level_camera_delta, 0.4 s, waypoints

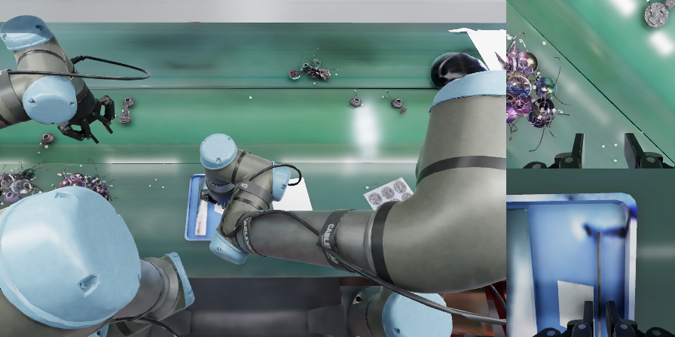R -68 852 309, 1 100 0, 100 -1 -1, 14. L -391 682 443, 0 100 0, 70 0 72, 38. Camera 872, 1 89 45, 100 -1 0

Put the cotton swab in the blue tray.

R501485501500500500503 L500500500500500500501
